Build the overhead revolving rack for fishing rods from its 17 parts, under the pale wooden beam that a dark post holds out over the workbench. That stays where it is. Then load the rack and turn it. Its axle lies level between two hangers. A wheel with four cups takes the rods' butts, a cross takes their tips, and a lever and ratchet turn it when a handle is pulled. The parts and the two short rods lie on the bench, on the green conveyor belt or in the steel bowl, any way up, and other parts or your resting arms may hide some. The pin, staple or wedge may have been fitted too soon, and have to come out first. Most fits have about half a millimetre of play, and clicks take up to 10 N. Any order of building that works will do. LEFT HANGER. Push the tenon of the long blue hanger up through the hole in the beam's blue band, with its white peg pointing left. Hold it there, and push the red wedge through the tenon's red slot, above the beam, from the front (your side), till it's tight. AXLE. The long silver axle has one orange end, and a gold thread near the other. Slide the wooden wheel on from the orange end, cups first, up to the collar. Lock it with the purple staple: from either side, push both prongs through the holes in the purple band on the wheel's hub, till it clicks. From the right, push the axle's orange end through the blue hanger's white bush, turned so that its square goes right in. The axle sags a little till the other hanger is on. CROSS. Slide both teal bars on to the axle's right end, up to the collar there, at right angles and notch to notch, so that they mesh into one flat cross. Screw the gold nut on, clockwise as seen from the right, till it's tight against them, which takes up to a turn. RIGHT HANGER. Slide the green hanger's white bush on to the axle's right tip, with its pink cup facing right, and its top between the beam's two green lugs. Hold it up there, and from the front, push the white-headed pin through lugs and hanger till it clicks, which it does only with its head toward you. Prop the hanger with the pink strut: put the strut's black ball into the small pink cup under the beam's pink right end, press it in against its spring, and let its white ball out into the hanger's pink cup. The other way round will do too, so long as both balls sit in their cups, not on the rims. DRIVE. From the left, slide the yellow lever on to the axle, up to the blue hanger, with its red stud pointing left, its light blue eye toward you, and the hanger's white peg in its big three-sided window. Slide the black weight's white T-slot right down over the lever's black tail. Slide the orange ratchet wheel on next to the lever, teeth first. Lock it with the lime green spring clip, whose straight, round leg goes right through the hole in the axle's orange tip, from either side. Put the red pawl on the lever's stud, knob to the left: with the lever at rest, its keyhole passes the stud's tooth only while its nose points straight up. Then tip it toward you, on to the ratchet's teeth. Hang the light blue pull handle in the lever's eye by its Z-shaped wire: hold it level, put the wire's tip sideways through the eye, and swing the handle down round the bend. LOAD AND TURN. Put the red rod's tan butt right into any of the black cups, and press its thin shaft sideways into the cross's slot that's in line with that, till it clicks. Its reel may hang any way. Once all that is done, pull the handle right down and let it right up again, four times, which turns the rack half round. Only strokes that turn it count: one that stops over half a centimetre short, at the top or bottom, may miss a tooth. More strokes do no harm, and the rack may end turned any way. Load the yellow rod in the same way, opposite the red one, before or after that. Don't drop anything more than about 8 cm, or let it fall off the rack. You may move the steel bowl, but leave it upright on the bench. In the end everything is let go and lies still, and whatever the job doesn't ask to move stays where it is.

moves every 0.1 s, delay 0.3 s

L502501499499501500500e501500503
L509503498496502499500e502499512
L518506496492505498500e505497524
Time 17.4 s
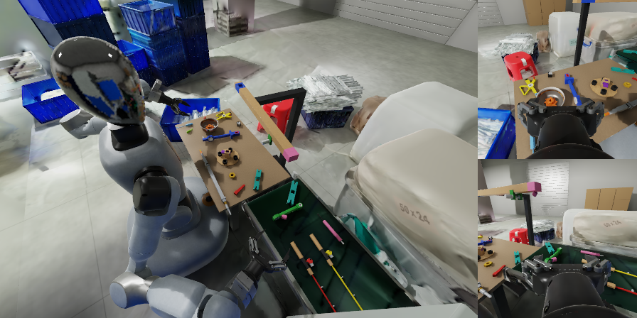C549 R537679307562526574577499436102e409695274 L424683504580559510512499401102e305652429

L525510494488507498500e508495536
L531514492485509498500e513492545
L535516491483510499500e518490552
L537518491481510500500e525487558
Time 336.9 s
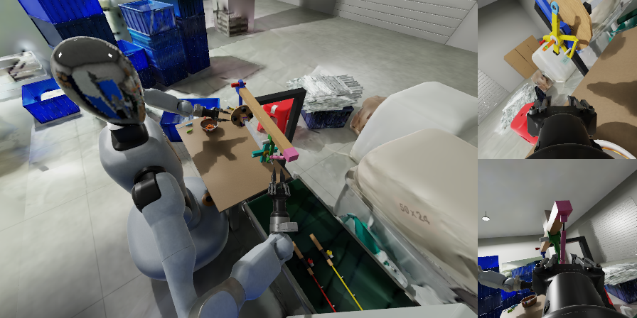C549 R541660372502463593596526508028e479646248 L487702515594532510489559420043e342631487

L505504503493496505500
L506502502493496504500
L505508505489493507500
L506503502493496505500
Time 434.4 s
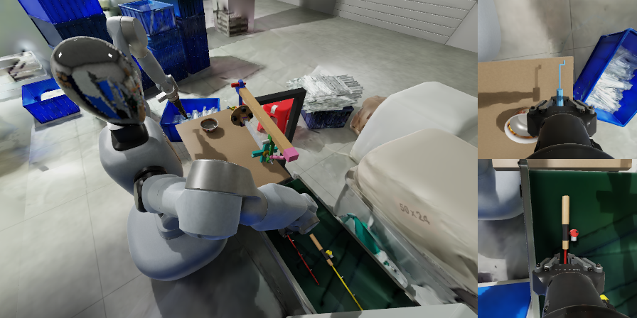C549 R551710318505599510590491544019e490570282 L408712525520596519455491589016e387561467

R505500497516499507500
R504501496515500507500
R505501497509501503500
R504501498
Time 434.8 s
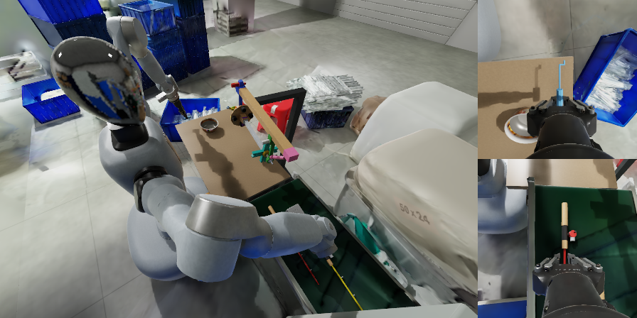C549 R551710318493594532589491544019e490579272 L408712525520596519455491589016e387561467

hold
hold
R503501500
R504502500499500500500
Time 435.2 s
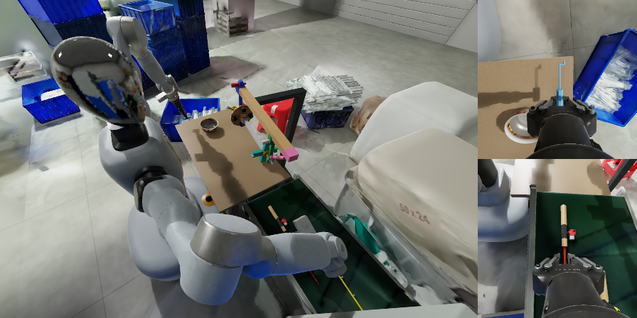C549 R551710317489590542590491543019e490585267 L408712525520596519455491589016e387561467

R502502500499500500480
R500501500499500500480
R500500500500500500489
hold
hold
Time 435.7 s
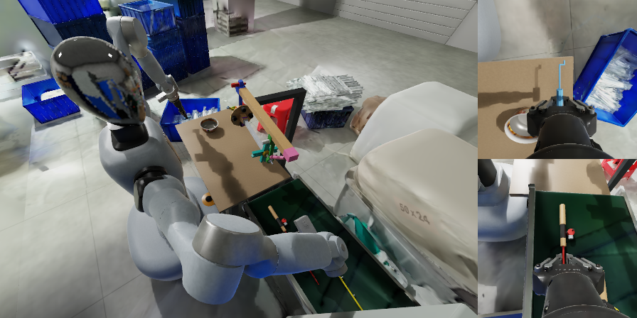C549 R552710317489590542590491543008e491586268 L408712525520596519455491589016e387561467

hold
R500495500
R500490500
R496477506
R491466512
R489461516
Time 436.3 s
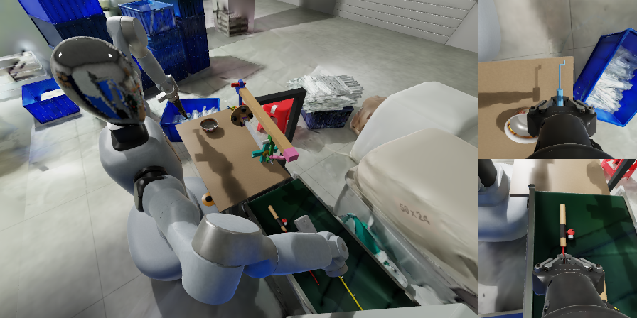C549 R552709317489590541590491543005e490585268 L408712525520596519455491589016e387561467

R488461515
R492477509
R498492503
hold
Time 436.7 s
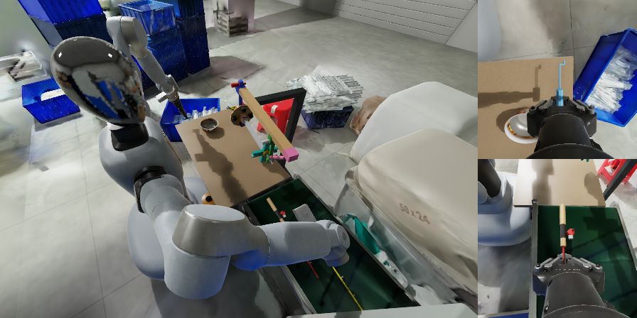C549 R549697322489590542590491543005e485578269 L408712525520596519455491589016e387561467

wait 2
R493498513498500499495
R487496526497500498495
R484493534497499498495
R483493533497500498495
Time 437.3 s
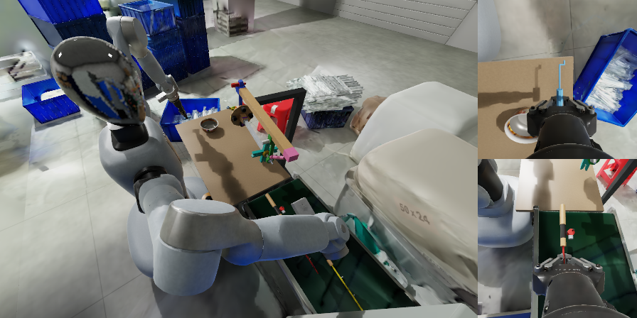C549 R547693324490591541590491543005e482574270 L408712525520596519455491589016e387561467

R482494533497500498495
R480495534497500498495
R487496522
R487496522497499499495
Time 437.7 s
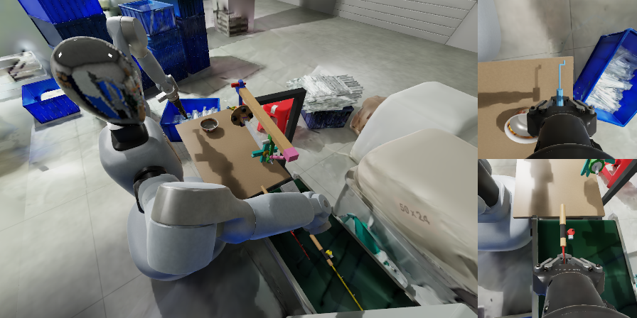C549 R542691336493593537590490542005e480569274 L408712525520596519455491589016e387561467

R486496527496500498495
R480496534496499498495
R486499521
R487498521498499499495
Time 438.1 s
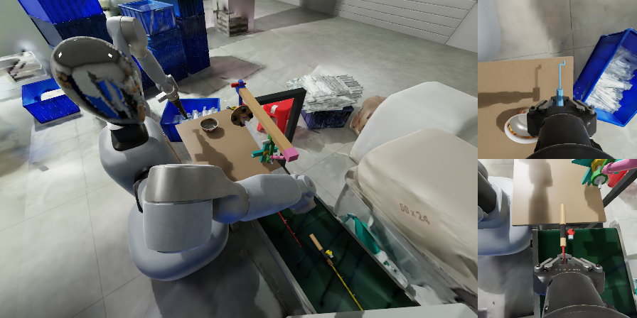C549 R536689346495594533591490541005e479564279 L408712525520596519455491589016e387561467

R485498526497500498495
R480496533497499498495
R486498521
R487499520498499498495
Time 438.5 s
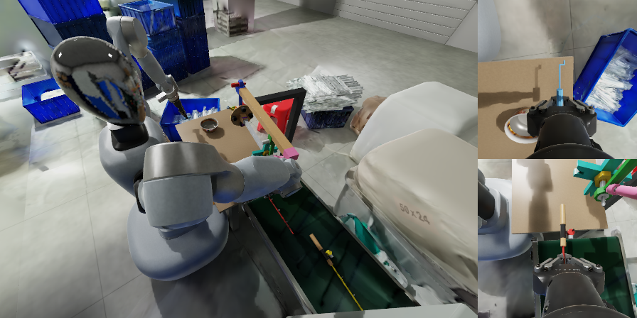C549 R531688356497596529591490541005e479560285 L408712525520596519455491589016e387561467

R484499526497501498495
R478497533497499498495
R486498521
R486500520499499498495
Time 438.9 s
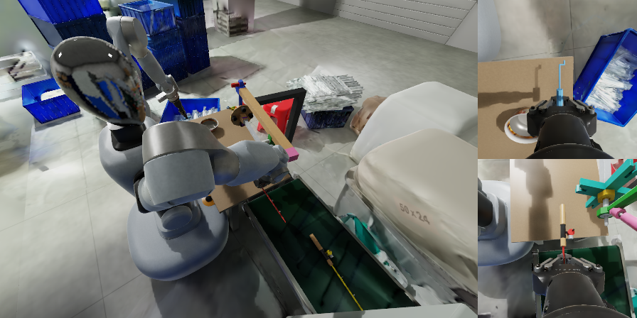C549 R525687365500597526591489540005e478557292 L408712525520596519455491589016e387561467

R484500526
R477499532499499498495
R486500520
R485500519500498498495
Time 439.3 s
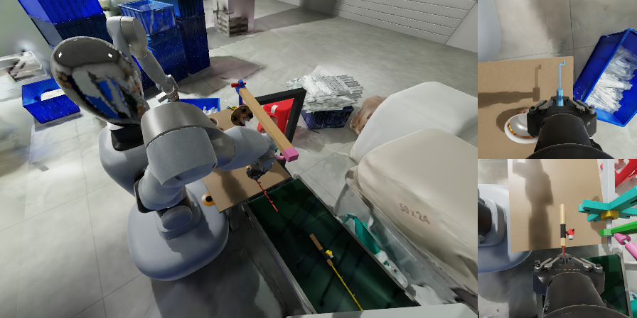C549 R519687375502597524591488540005e478554299 L408712525520596519455491589016e387561467

R483500525502500498495
R477500531502499498495
R485501519
R487501520502499499495
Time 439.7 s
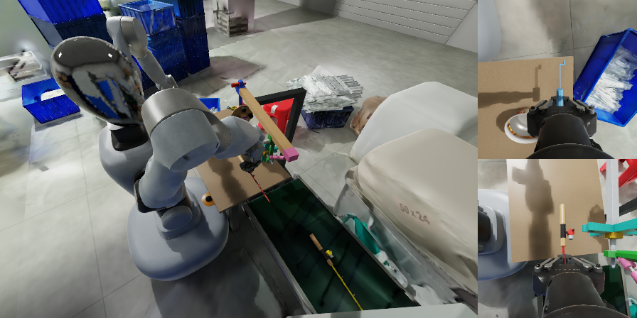C549 R513686385505597524591485539005e478553305 L408712525520596519455491589016e387561467

R486502528504501498495
R480503533504499498495
R485503519
R491504521504500498495
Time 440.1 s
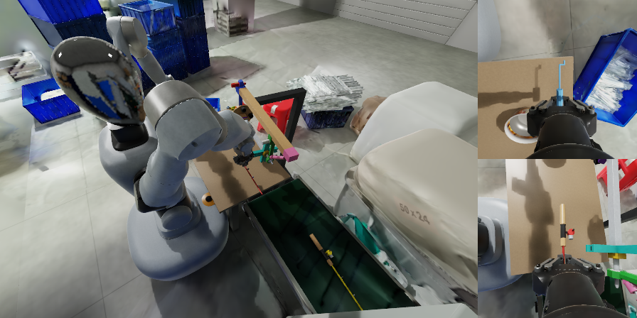C549 R507686395507596528591482538005e479552310 L408712525520596519455491589016e387561467

R493504530506502497495
R488506535506500497495
R492504522504499499495
R495500523505501497495e512507509
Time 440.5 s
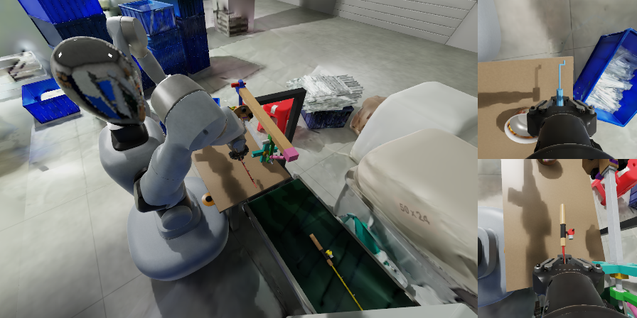C549 R503687405511594534591477536005e481552316 L408712525520596519455491589016e387561467

R499495532507503493495e512508513
R494495534507502493495
R499486527507502490495
R505476523508503486495
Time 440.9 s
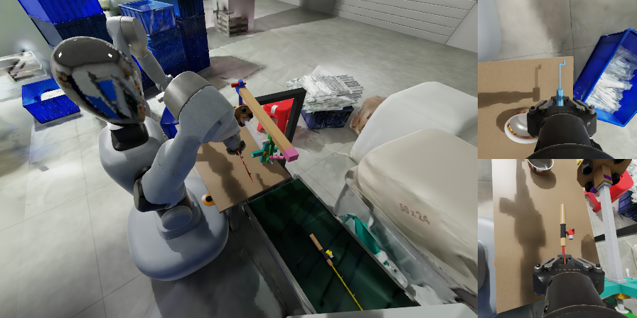C549 R502687417517590541590469531005e484554323 L408712525520596519455491589016e387561467

R509469520508502484495e496498502
R510469517506500485495e499500499
R503482511503500493495
R499494504
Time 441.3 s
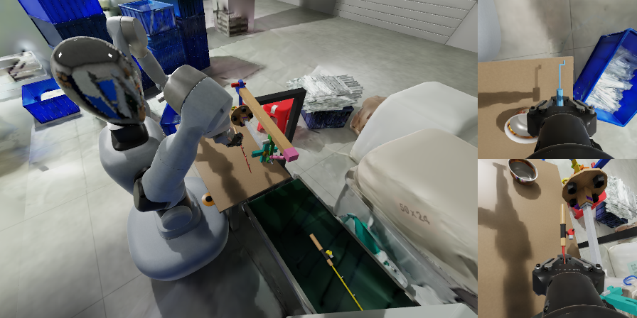C549 R504680427534580548584451522005e483553328 L408712525520596519455491589016e387561467

R500498502
R501498501
R501498501
hold
